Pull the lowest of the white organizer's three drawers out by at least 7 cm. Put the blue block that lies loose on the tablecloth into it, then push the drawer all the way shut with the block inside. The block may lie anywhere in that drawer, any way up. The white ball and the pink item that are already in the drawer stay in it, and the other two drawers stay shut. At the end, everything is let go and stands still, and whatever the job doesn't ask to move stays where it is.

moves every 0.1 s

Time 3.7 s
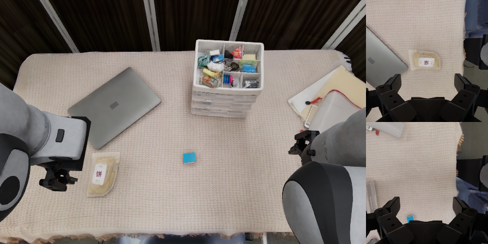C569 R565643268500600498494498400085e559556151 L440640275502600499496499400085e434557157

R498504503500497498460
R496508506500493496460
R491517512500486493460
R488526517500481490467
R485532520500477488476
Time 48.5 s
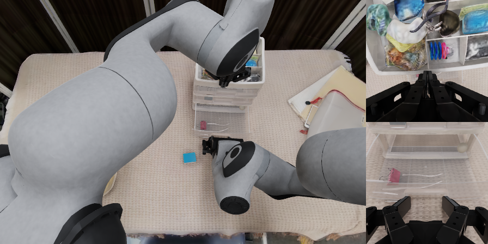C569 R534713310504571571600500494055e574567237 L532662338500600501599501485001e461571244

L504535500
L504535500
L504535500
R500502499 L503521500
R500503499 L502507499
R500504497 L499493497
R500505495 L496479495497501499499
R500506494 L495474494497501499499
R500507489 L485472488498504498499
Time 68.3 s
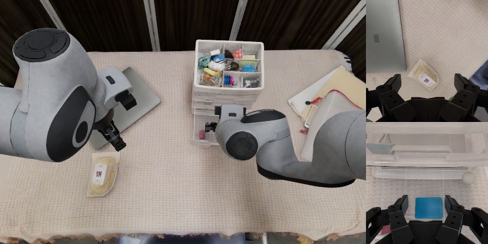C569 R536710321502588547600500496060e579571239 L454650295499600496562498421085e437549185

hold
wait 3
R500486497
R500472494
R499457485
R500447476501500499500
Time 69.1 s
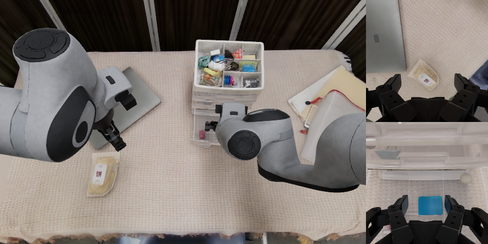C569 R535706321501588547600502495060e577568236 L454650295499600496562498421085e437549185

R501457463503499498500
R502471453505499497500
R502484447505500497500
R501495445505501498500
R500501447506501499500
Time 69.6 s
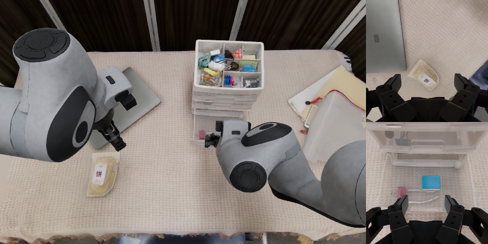C569 R533696304501586552600501497060e568556220 L454650295499600496562498421085e437549185

R500503452506501499500
R502517468507502499500
R504529484507502498500
R503528495505502499500
R500525508
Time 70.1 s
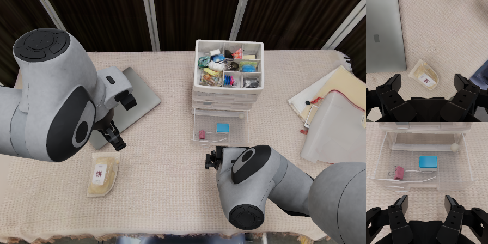C569 R535701293503581558600499496060e565555217 L454650295499600496562498421085e437549185

R497521519
R497515528
R498512533
R499511541
R499511546
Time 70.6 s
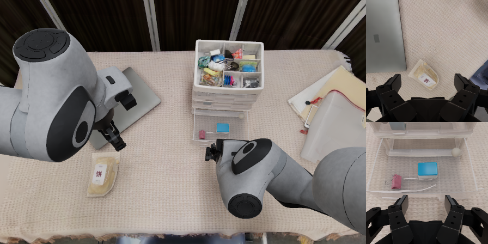C569 R535703299503581559600500494060e569558223 L454650295499600496562498421085e437549185

R499511550
R498512551
R497513551
R496513551
R496513547497498500500
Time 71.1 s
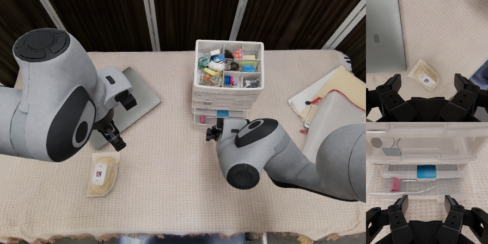C569 R537702317504580560600499494060e574563231 L454650295499600496562498421085e437549185

R495513543497498501500
R495513535497498501500
R494514529497498501500
R494513523497498501500
R494513519497498500500
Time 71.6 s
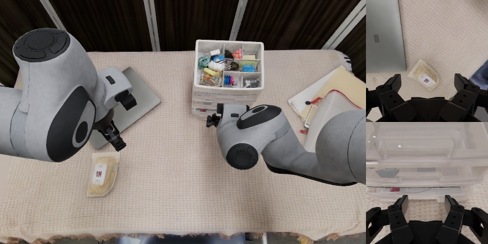C569 R537702327504579561600500494060e577567236 L454650295499600496562498421085e437549185

R494513515497498500500
R493513513497498500500
R494513512496498501500
R494513512496498501500
R494513510497498501500
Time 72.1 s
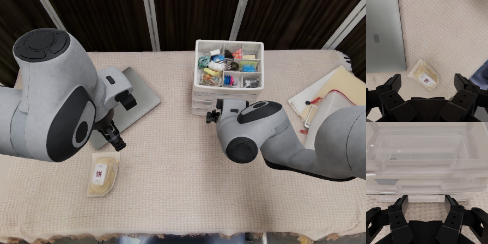C569 R537702331504580561600500494060e577569238 L454650295499600496562498421085e437549185

R494513508497498500500
R494513498498498500500
R493513489
R493513479500498500525
R493511474501498500525
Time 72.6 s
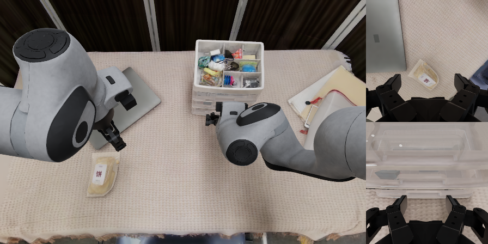C569 R536705328502580560600500496067e577569238 L454650295499600496562498421085e437549185

R495507479502499500522
R499503482503500499513
R502499485504501499505
R503498487504501498500
R503498488504501498500
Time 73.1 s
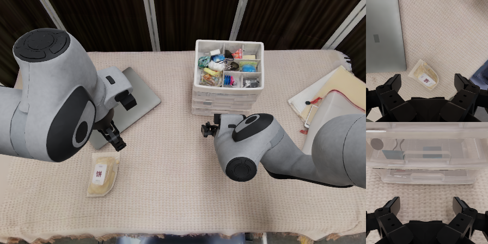C569 R534706320501579562600501497085e577568236 L454650295499600496562498421085e437549185

R503498489504501498500
R502498490504501499500
R502499491504501499500
R503499491503501499500
R503499494503501499500
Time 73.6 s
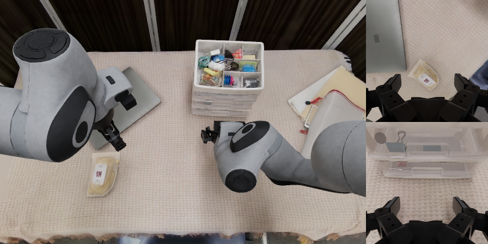C569 R534706316501577564600501497085e576566235 L454650295499600496562498421085e437549185

R503499497
R503498500
R503499501
R502499502
R502500501
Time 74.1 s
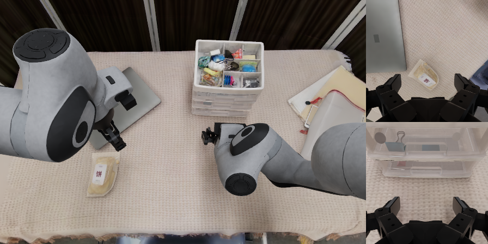C569 R535706316502576565600500496085e576566234 L454650295499600496562498421085e437549185

hold
hold
hold
hold
hold
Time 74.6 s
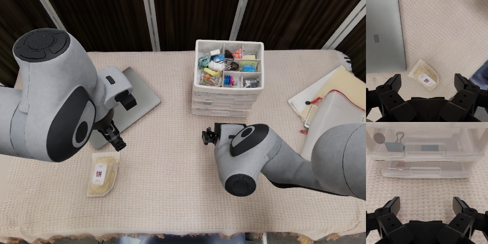C569 R535706316503576566600500496085e576566234 L454650295499600496562498421085e437549185

R500500512500500500460
R500499523500501500460
R501499535500501500464
R501501543499500500473
R500506539497500500482
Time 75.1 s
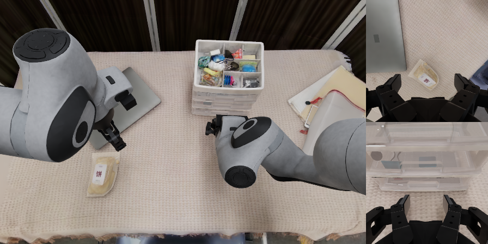C569 R537703324504573568600500494049e577566235 L454650295499600496562498421085e437549185

R497510533496499500491
R494513524495498501500
R492513519495497501500
R492511515495497501500
R493510513496498501500
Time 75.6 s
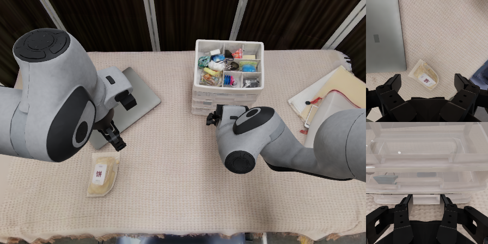C569 R537703331505574568600500493045e579570238 L454650295499600496562498421085e437549185

R493509511496498500500
R493508510497498500500
R493508501497498500500
R493508493497498500500
R492508483497498500540
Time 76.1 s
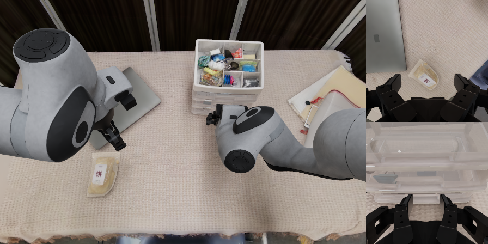C569 R537704330504574567600500494046e578570238 L454650295499600496562498421085e437549185

R492508475497498500540
R493505478498498500537
R495501479499499500528
R498498482500500500520
R499497484501500500511
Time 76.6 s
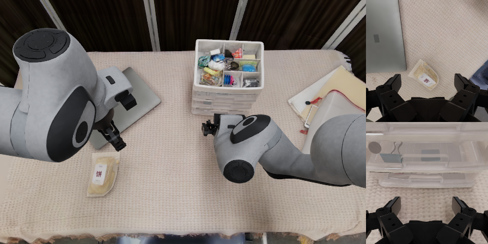C569 R535707322503576565600500495084e578569237 L454650295499600496562498421085e437549185

R500497485
R501497487
R501498488
R501498489
R501498489
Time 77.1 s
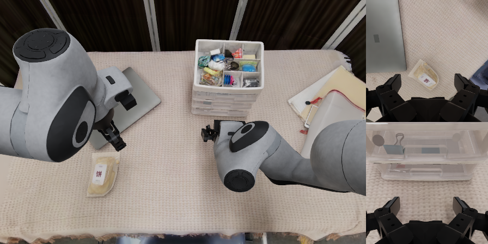C569 R535707318503576565600501495085e577567235 L454650295499600496562498421085e437549185

R500498491
R501498494
R501498497
R501498499
hold
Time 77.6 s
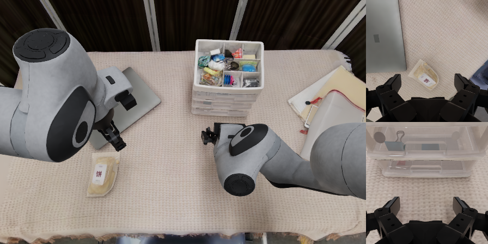C569 R535706316503576565600500495085e576566234 L454650295499600496562498421085e437549185

hold
hold
hold
hold
hold
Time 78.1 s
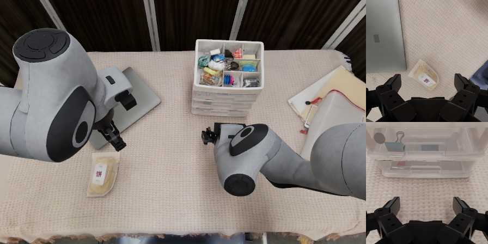C569 R535706316503575566600500495085e576566234 L454650295499600496562498421085e437549185

hold
hold
hold
hold
hold
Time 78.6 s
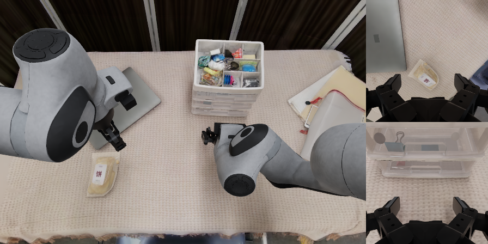C569 R535706316503575566600500495085e576565234 L454650295499600496562498421085e437549185

done
